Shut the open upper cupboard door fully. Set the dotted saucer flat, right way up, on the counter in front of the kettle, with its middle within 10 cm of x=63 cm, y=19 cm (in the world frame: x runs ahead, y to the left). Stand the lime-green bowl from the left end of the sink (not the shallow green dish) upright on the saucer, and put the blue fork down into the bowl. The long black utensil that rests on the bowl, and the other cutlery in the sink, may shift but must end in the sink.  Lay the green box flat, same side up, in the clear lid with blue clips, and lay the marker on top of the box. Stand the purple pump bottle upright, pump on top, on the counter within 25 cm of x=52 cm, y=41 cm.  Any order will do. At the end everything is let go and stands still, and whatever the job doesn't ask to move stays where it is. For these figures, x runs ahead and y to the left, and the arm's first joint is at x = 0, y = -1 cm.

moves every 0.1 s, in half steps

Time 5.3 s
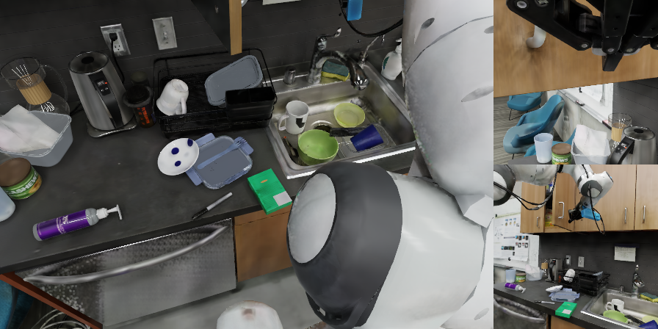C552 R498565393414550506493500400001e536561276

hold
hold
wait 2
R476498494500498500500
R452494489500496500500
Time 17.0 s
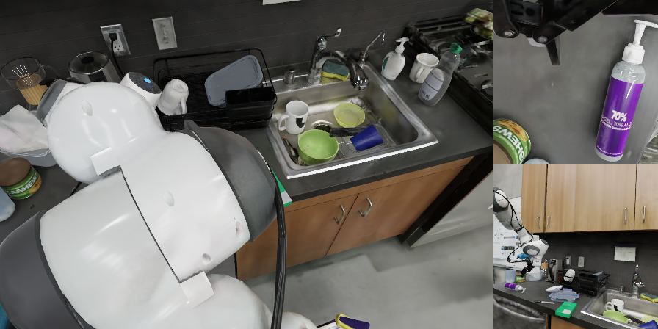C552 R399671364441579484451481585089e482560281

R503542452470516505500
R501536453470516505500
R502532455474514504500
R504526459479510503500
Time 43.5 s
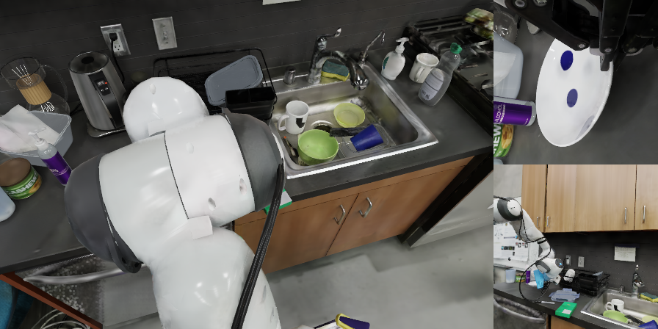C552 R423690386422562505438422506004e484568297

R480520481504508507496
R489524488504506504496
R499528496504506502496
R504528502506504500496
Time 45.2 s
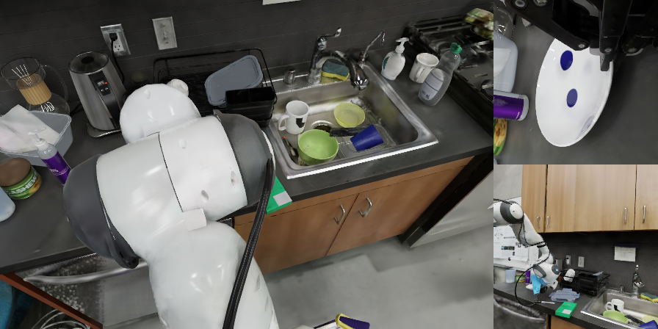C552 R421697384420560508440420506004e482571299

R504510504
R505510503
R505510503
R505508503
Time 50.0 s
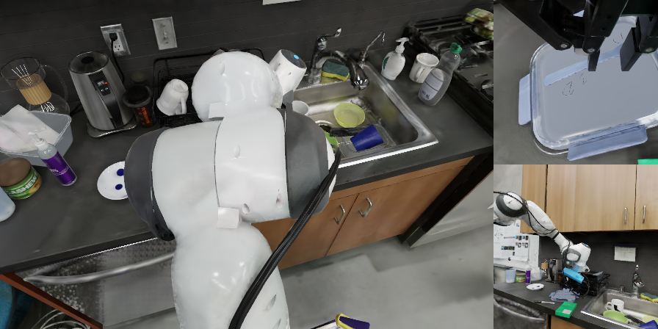C552 R492684404459591499419463455027e497568301

R568482506501474489500
R579482510501472486500
R563480505499478490500
R565482506501478489500
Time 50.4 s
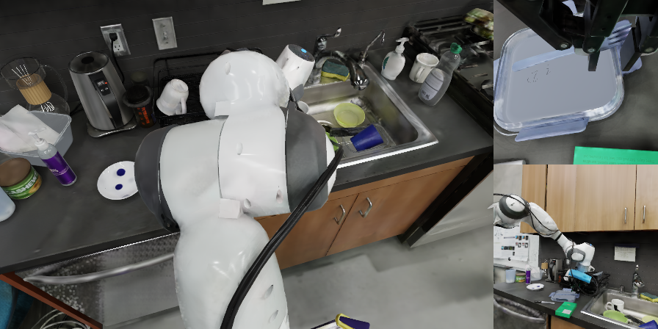C552 R503685408467594498421471446027e498571304

R569486508502476487500
R579488510502474485500
R563486508502478487500
R567490512504480486500
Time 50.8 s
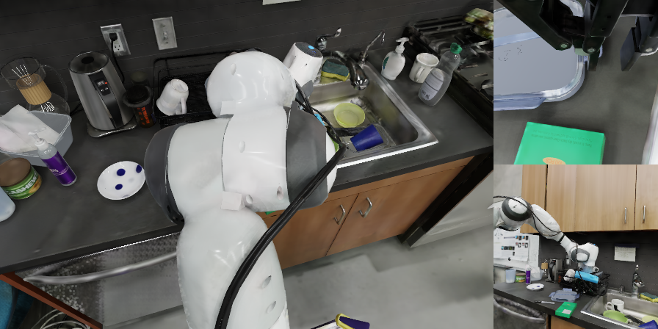C552 R514687410474597498424479438027e499573307

R572492514505478485500
R581494518505476482500
R566490513504480486500
R567492515504480486500
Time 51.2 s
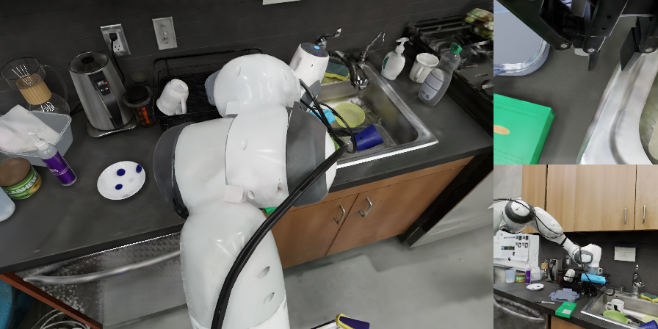C552 R525690413483599500429488431027e500576310

R571496517504478483500
R583498520505476482500
R564494515504480486500
R567496515504482486500
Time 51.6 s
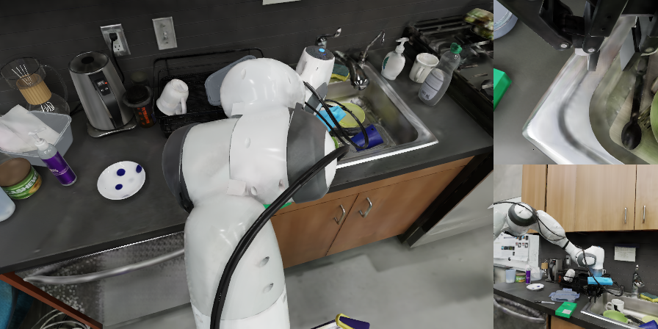C552 R536693416492600502435496424027e501579313

R566494516504482486500
R566492516504482486500
R559492514502482487500
R546486510500486492500
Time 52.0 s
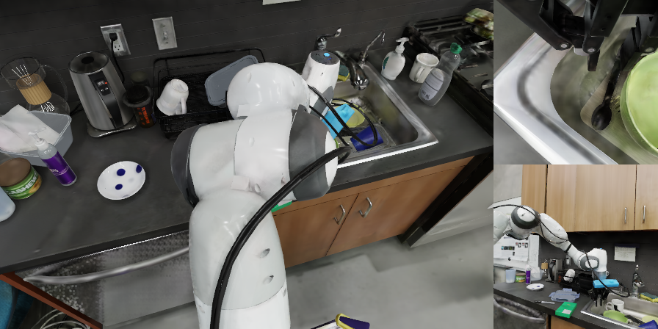C552 R546697419499600505441503419027e503582316

R536484508500488492500
R529480509500490494500
R525478507500490494500e513496496
R522478504499492496500
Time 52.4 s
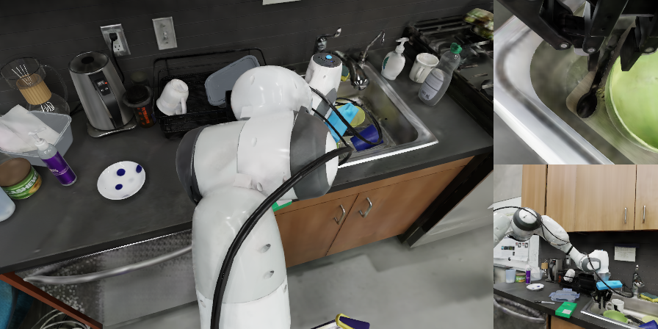C552 R551698420503600506445507417027e504584317

R520478504500492497500
R515478505500492497500
R514478504500492497500
R511478503500494500500
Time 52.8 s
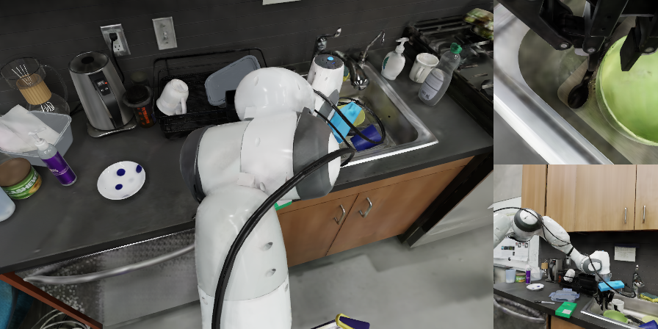C552 R554699421505600507447509416027e505585318

R504476502
R500474500
R497472500
R494470500
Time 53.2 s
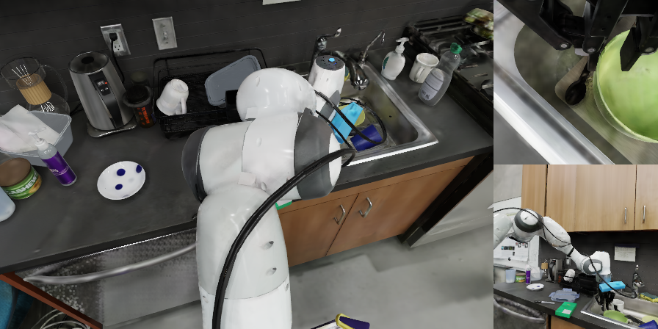C552 R555700421506600507448509415027e505586318

R494470500
R494470500
R495474497
R493478493
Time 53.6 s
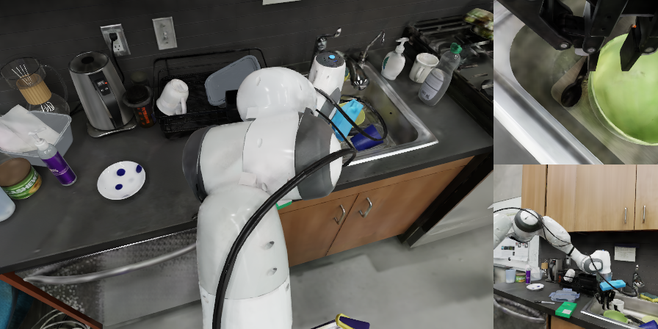C552 R556698422506600508448510415027e506585318

R492482488
R493488490
R493494493
R495500494
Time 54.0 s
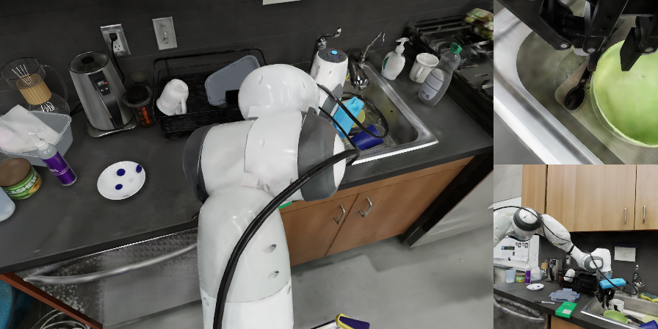C552 R555696422504600507449508415027e506584317

R497504494
R499506496
R500506494
R502504496
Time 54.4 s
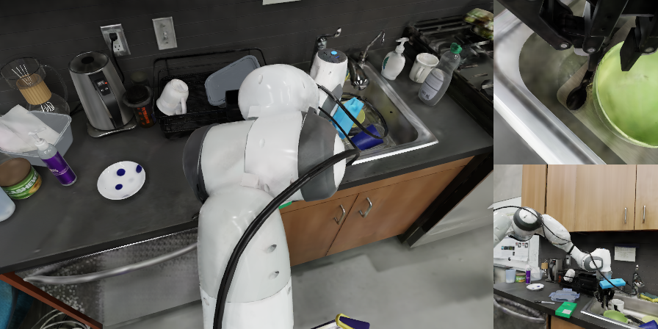C552 R555696421504600507449508415027e506584317

hold
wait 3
R503524500500500500500
R506552500497500503500
R507568502
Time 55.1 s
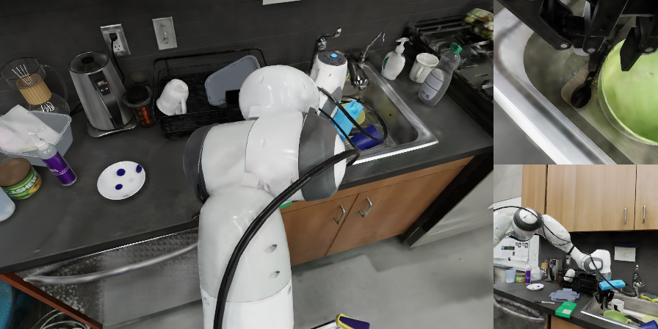C552 R554699420503600505449506414027e506585317

R511578506496500504500
R511580512
R507578520
R507568529
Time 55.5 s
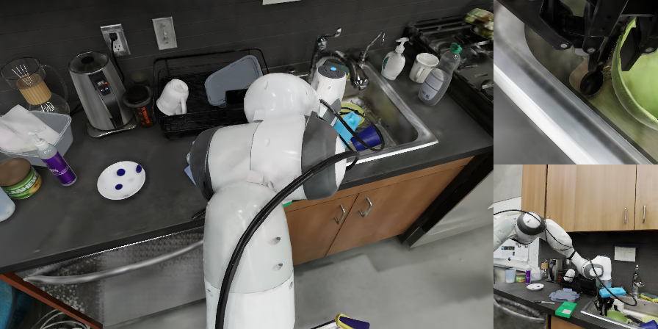C552 R555708417502600502449503414027e508589320

R505562530
R505550530
R505542530
R505534530
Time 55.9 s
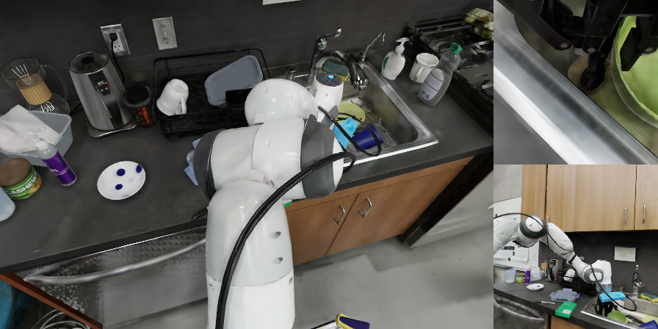C552 R555714418502600502449503414027e508592322

R506526527
R504522526
R504518526
R503518524
R503518524
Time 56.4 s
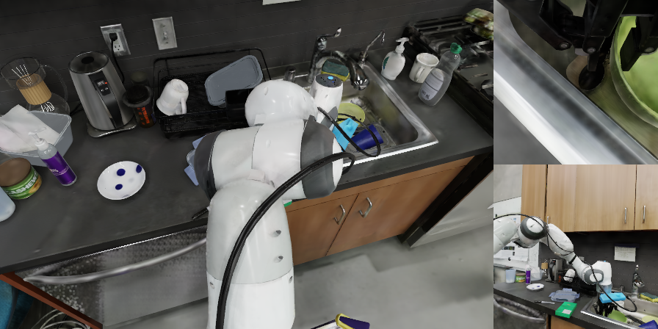C552 R555715418502600502449503414027e508593323

R503518524504502502474
R505516520504500502474
R505514514503500500477
R502508509500500500487
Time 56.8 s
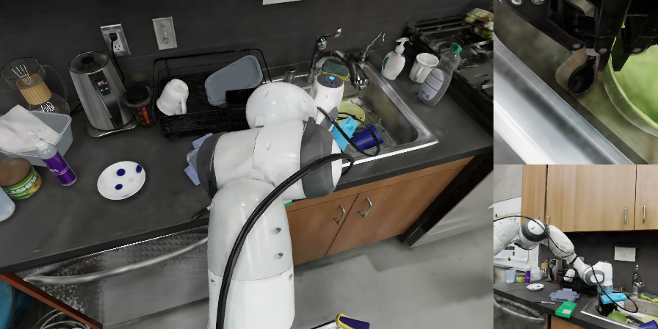C552 R556715422502600505449505414011e509595324

R499512499499500501490
R497516494497500500491
R498516491497500500491
R498516491
R498516491
R498516491
R498516491
R488504489
R478494488
R465486485
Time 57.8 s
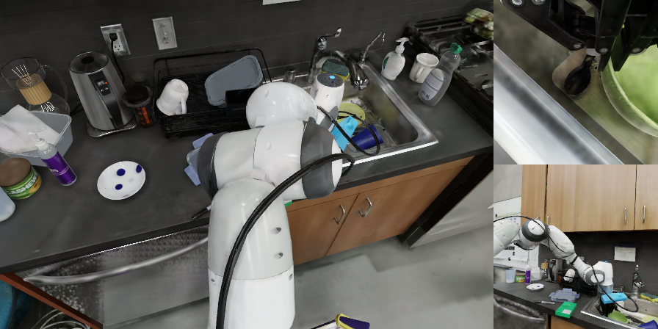C552 R556715423502600505449506414010e509595324

R456478483
R457452482
R466428477
R476408470496504501492
